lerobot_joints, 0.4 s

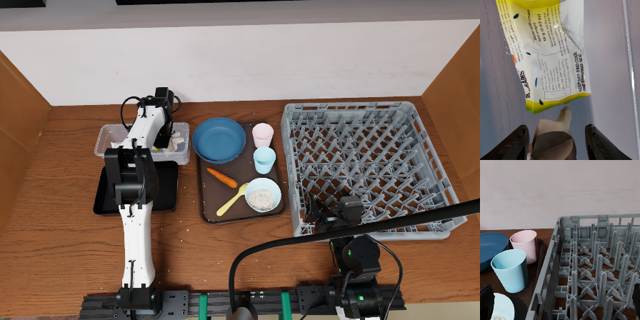R joints 5 1 2 -5 -2 4, 243 -232 200, 99 9 -8, 9 -99 -7, 91. L joints -2 145 128 -63 -19 -83, 533 291 56, 17 33 -93, 98 -15 13, 37. Camera -13 2 849, 50 -1 -87, -3 -100 -1
{"right_j1.pos": 5.3, "right_j2.pos": 0.6, "right_j3.pos": 1.8, "right_j4.pos": -5.4, "right_j5.pos": -1.9, "right_j6.pos": 3.5, "right_grip.pos": 100, "left_j1.pos": -2.2, "left_j2.pos": 145.4, "left_j3.pos": 127.6, "left_j4.pos": -63.2, "left_j5.pos": -18.5, "left_j6.pos": -83.5, "left_grip.pos": 41}

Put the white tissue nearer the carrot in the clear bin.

{"right_j1.pos": 5.3, "right_j2.pos": 0.6, "right_j3.pos": 1.8, "right_j4.pos": -5.4, "right_j5.pos": -1.9, "right_j6.pos": 3.5, "right_grip.pos": 100, "left_j1.pos": -2.0, "left_j2.pos": 145.1, "left_j3.pos": 127.3, "left_j4.pos": -63.0, "left_j5.pos": -18.1, "left_j6.pos": -82.8, "left_grip.pos": 33}
